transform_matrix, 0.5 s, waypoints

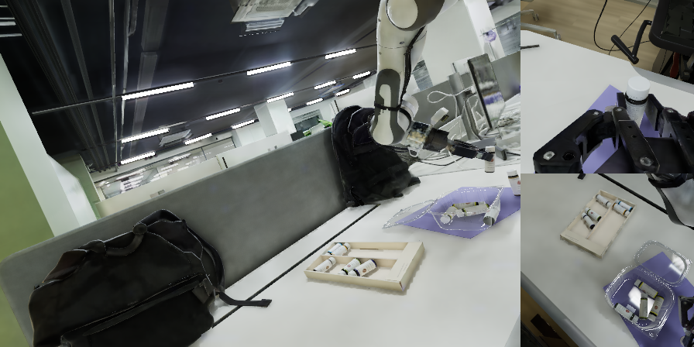R 397 -370 140, -75 -22 -62, -31 95 4, 23. Camera 75 582 391, 86 -51 -6, -49 -79 -38
matrix: -0.582 -0.310 -0.751 0.397 -0.221 0.950 -0.221 -0.370 0.782 0.037 -0.622 0.140; gripper: 0.023

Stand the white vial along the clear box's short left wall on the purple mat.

matrix: -0.376 -0.339 -0.862 0.414 -0.142 0.941 -0.308 -0.394 0.916 0.006 -0.402 0.064; gripper: 0.000
